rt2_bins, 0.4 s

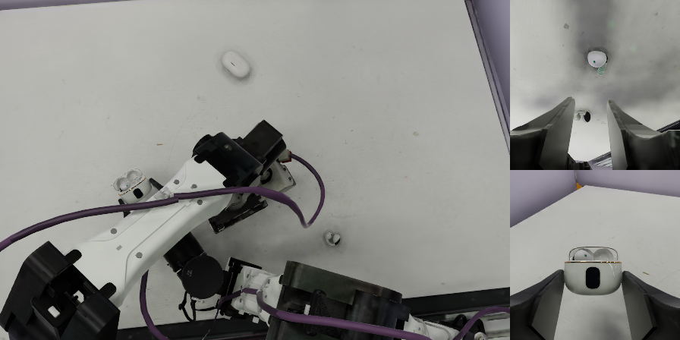R 302 166 110, 84 53 14, 54 -84 -9, 54. L 266 47 48, 1 5 -100, -92 -39 -3, 31. Camera 135 -11 771, 27 -3 -96, -11 -99 0

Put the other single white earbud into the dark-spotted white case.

0 128 128 126 128 128 130 218 127 130 124 129 128 128 162
